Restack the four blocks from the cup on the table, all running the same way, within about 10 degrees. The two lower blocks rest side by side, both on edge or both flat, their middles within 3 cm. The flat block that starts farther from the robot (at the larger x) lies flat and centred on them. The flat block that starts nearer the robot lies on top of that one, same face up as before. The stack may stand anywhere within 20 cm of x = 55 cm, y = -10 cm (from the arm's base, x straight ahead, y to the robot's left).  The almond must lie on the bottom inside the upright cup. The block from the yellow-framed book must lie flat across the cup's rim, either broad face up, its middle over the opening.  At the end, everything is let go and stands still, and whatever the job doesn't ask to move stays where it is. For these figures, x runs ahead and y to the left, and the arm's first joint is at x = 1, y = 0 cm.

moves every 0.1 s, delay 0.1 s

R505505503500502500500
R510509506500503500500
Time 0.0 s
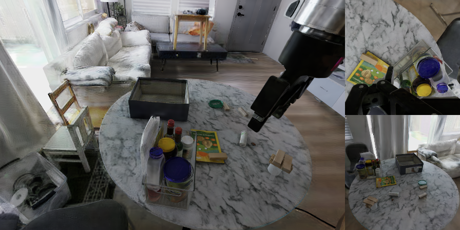C537 R548554317488599501420491440088e653477245

R526523514499509499500
R539535522499515499500
R553546529499523499500
R561552532500529499500
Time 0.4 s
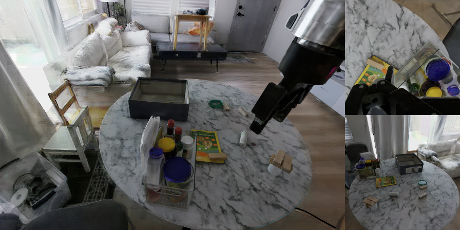C537 R554561321489599500416491447088e653477245

R565553532500534498500
R566553530500537497500
R566551529500539497500
R565550529500540496500
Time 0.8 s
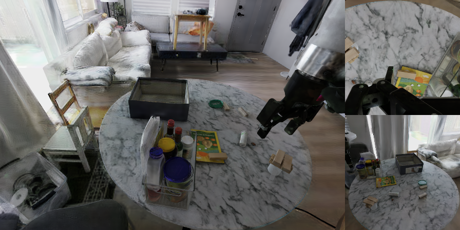C537 R571577331492600500403492477088e652477244

R564551530500540496500
R562552531500541496500
R561554533499540496500
R561555534499538496500
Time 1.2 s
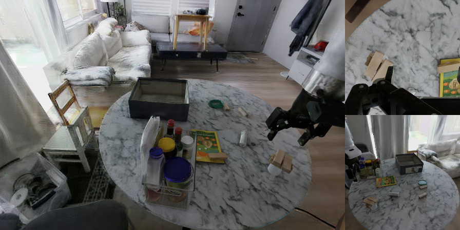C537 R590592340495600501402495518088e649477247

R557559532499535496500
R552563529499532496500
R538562521499525497500
R525560514499520497500
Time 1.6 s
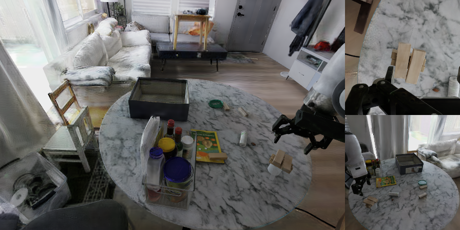C537 R607608349498600501413498550088e644476258

R513547508499512498500
R506534504499507498500
R503519503500504499500
R503507504
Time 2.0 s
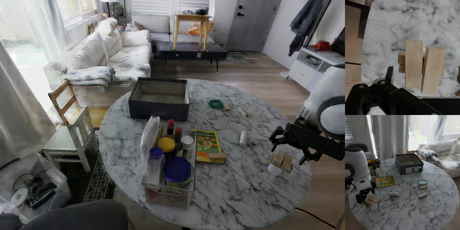C537 R611623351499600499420500560088e640478270

R503500504
R503498504
R503497504
R503497503
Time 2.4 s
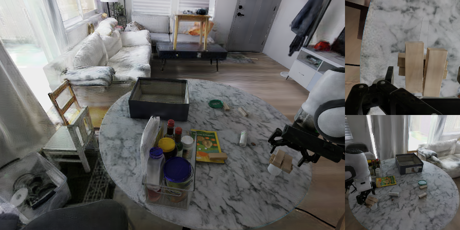C537 R611624351499600499421500561088e640478272

R503498503
R502498502
R502499501
hold
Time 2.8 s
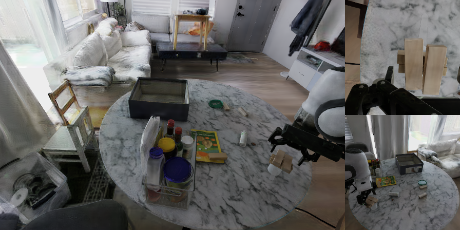C537 R611624352499600500421500562088e640478272

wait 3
R499502498
R499506498
R499507498
R499508497
R499508497
R499507497
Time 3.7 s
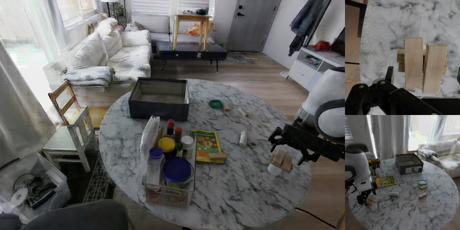C537 R611624352500600500422500562088e640478273

R499506497
R499506497
R499505497
R499505497
R499503498
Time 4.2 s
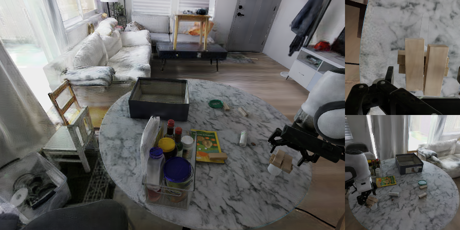C537 R612625352500600500422500562088e639478273

R499502499
hold
hold
hold
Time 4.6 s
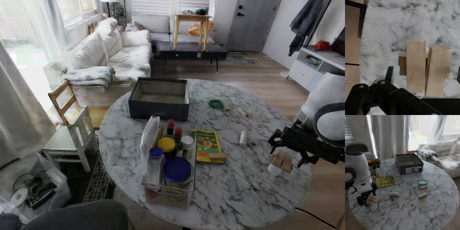C537 R612626352500600500421500562088e639479274

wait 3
R499499500500500500460
R499499500500500500460
R499499500500500500460
R500499500500500500462
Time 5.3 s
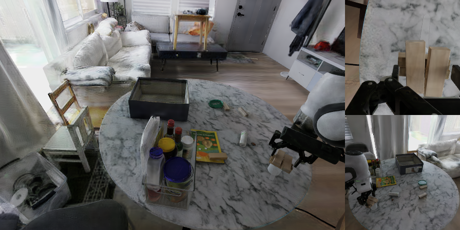C537 R611626352500600500421500562069e639479274

R500499500500500500472
R500499500500500500482
R500499500500500500489
R500499500500500500489
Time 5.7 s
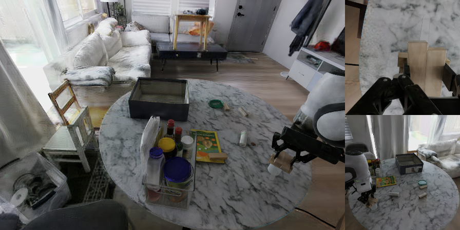C537 R611626352500600500421500562048e639479274

R500499500500500500489
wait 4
R501493501
R502487501
R515479510
R528473517499501499490
R550478530499503499490
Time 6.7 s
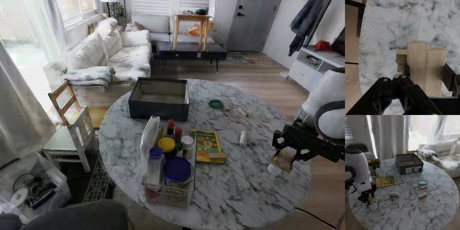C537 R612624353499600501422499563048e640478273

R566486540498503499490
R574503544498503500490
R575517545497503500490
R552543533497502500490
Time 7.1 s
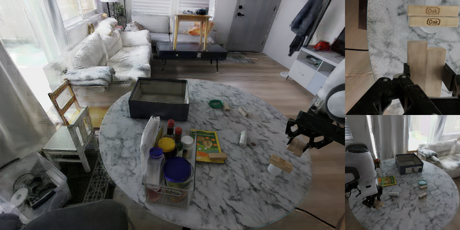C537 R629618364500600503426498567048e643478274

R530564522497502500490
R510570513497501501490
R501569508
R500552508
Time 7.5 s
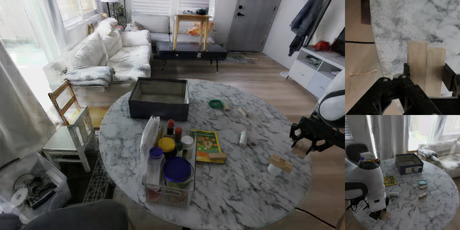C537 R639632369501600501428500570048e642483287

R500537509
R500522508
R501512507
R501506506
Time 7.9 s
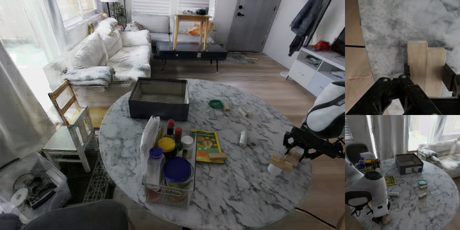C537 R639642369501600500429501570048e640488297

R501504504
R501505504
R501505503
R502505502
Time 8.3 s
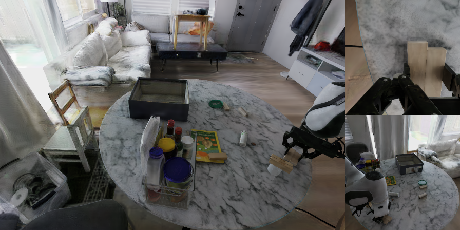C537 R639642370501600500429501570048e640488297

R502505502
R502503501
R501502501
hold
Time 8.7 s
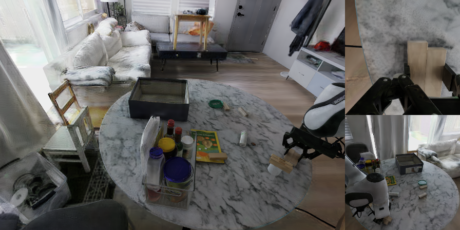C537 R639643371500600500428500569048e640489299

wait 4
R500500499
R500502499
R500503499
R500504499
R500504499500501499524
R500503499500501499524
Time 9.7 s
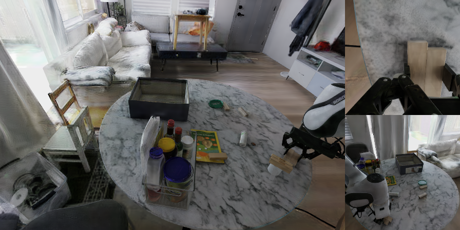C537 R639644371500600500428500569048e640489299

R500502499500501500524
R500502499500501500514
R500502499500501500505
hold
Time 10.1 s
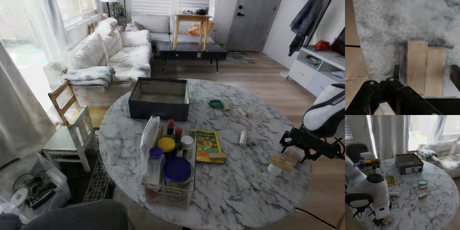C537 R639644371500600500428500569072e640489299

hold
hold
hold
hold
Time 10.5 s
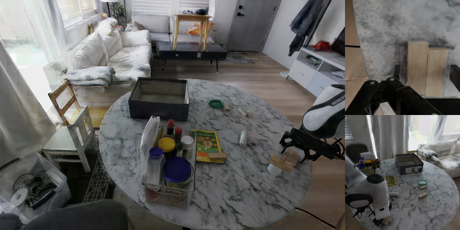C537 R639645371500600500428500569071e640489299

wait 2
R499491500
R499483500
R499465499500490500500
R499447499500480499500
R494437491499462499506
R489432485499448499506
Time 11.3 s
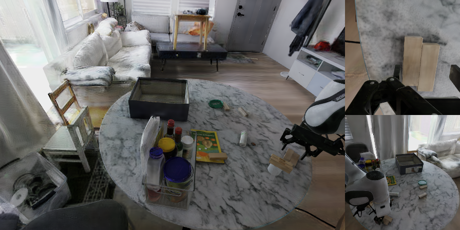C537 R638639373499600501422498563072e641487295

R479445474499439499508
R472460465499434498500
R467478459499432497507
R464490457499431497500
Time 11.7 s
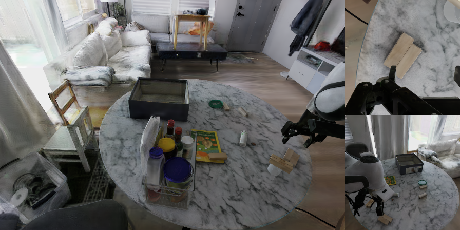C537 R631624370498600502401498512081e642481282

R463497457499434497506
R463500460499436497500
R468504466500447498500
R472508472501456498500
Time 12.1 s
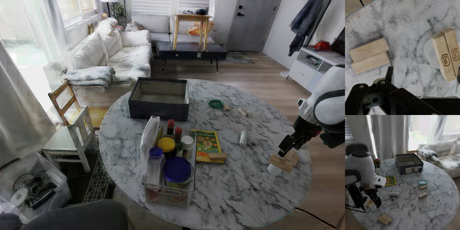C537 R617625358498600499413498451087e640479277

R483511481501470499500
R492512488502481499500
R499509495501489499500
R502506499501493499500
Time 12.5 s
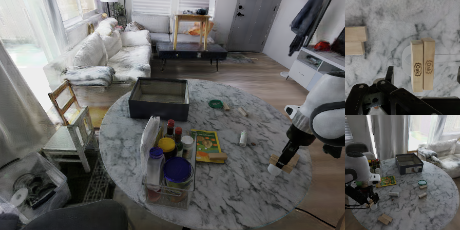C537 R611628352499600499429498429087e638479276

R503502501501495499500
R502500502501495499500
R502499502501496499500
R502499502501496499500
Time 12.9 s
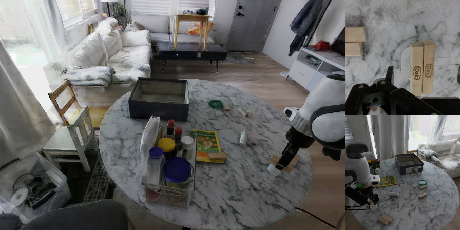C537 R611629352499600499430498428087e638479277

R502499502501496499500
R502499501501497499500
R502499501
R502499500
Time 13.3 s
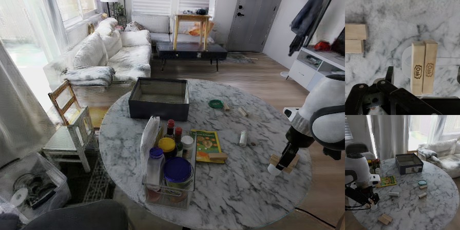C537 R611629352499600500433499426087e638479277

hold
hold
hold
hold
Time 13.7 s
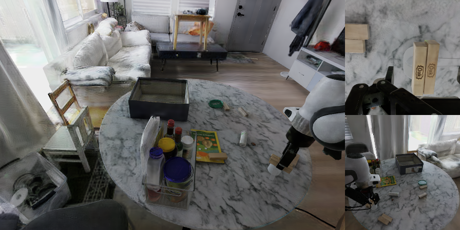C537 R611629352500600500433500426087e638479277

hold
R501501499
R502502499500502500500
R502502499500502500460
R501501500500501500460
R500501500500501500460
R500501500500501500460
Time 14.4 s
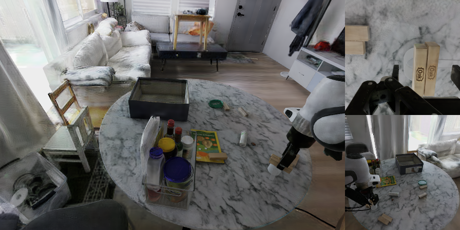C537 R612630352500600500433500426069e638479277

R500501500500501500460
R500501500500501500462
R500501500500501500472
R500500500500501500482
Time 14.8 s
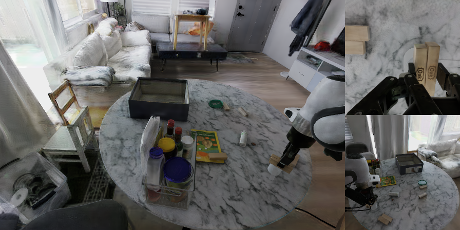C537 R612630352500600500433500426031e638479277

R500500500500501500489
R500500500500501500489
R500500500500501500489
hold
hold
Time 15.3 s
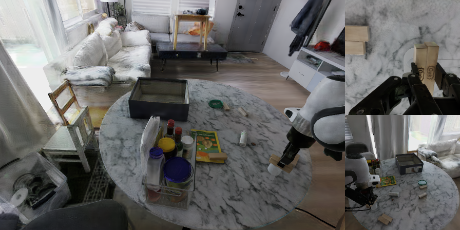C537 R612630352500600500433500426027e638479277

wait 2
R500492500
R500484500
R504478515500490500490
R508473529500479500490
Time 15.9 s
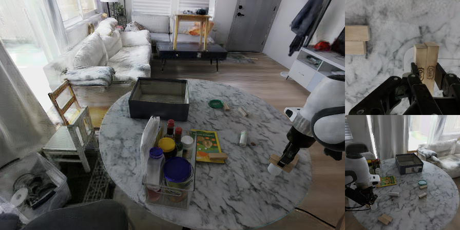C537 R612629353500600501433500426027e638479277

R513477543499462499490
R517484553498449499490
R518494557497440498490
R517503559497435498490
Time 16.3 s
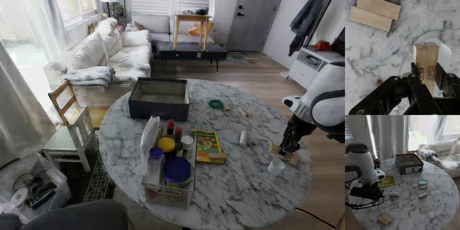C537 R614622363499600503461502408027e639480278

R512524546496435498490
R508540534496437498490
R503549519496447499490
R499551513497456500490
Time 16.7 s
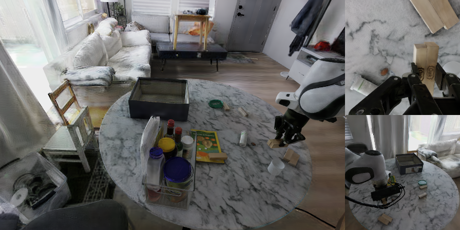C537 R619627375500600501521501402027e638483288

R497542510499470500490
R497533509499481500490
R497519509500490501490
R498509508500494501490
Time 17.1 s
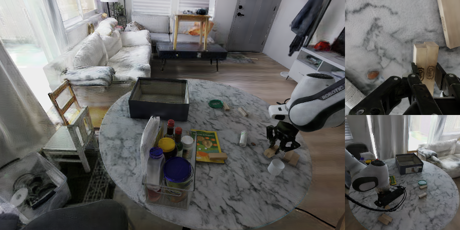C537 R619639375501600500547499412027e637489298

R498502508500495501490
R499500507500496501490
R499500507500496501490
R499500506500496501490
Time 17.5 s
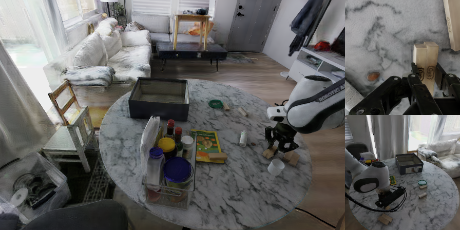C537 R618640376501600500549500413027e637490300

R499501505499497501490
R499502503
R499502501
R499501499
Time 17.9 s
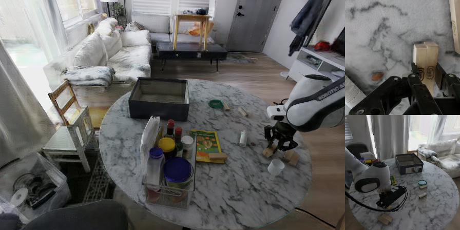C537 R618640378500600501551501414027e637490300

R499500498
R499499497
R500499497
R500498498
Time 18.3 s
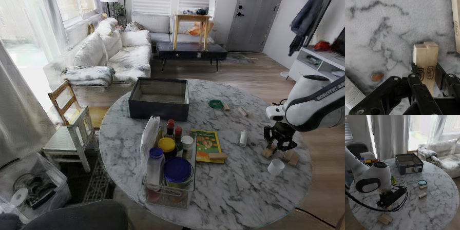C537 R618641378500600500552500415027e637491301

R500498499
hold
hold
hold
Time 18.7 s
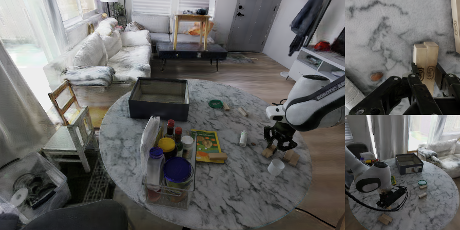C537 R618641378500600499552499414027e637491301

hold
R500500499
R500502499
R500503499
R500504499
R500504499501500500524
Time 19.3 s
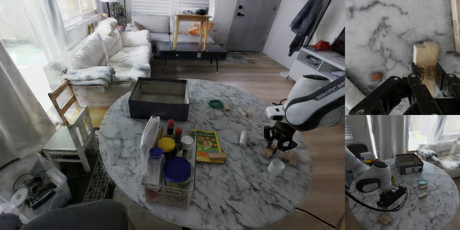C537 R618641378500600499552499414027e637491301

R500504499501500500524
R500504499501500500524
R500504499501500500515
R500504499501500500505
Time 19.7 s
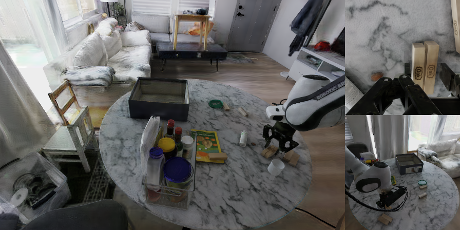C537 R618641378500600499552499414049e637491301

R500504499
R500503499
R500503500
hold
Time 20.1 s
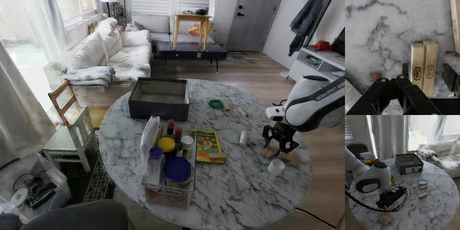C537 R618642377500600499552499414051e637491301

hold
hold
hold
R500492501
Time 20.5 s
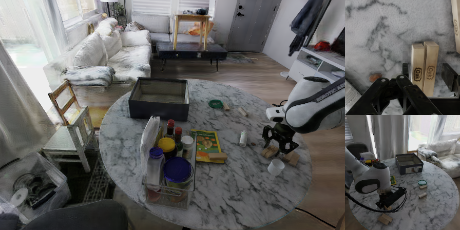C537 R618642377500600500552500414051e637491301

R500485500
R502472500500510500507
R505460499499520500507
R515467495498538500517
R524478490498552500512
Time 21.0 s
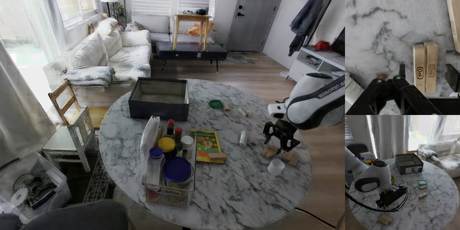C537 R619638379499600501542502409060e638489299

R529493487498562500520
R531504484497566500511
R529509486498565500517
R527510489499562500508
